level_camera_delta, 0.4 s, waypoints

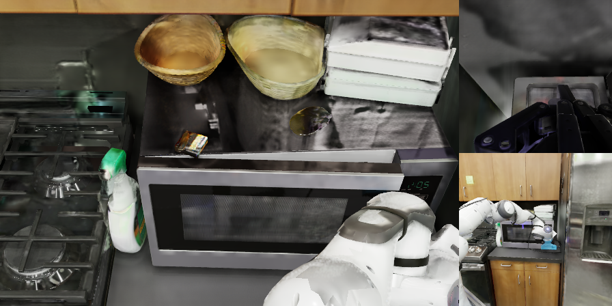R 338 903 611, 1 71 70, -100 0 1, 0. Camera 953, 0 71 70, 100 -1 0

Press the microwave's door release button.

R501489466500500500499
